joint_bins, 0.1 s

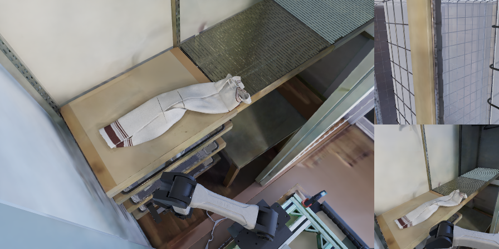R joints 34 173 66 54 19 -60, 368 134 -307, 65 3 -76, 76 -6 65, 64. Camera 76 256 920, 37 -28 -89, -60 -80 0

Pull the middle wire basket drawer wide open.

128 130 130 129 129 127 221
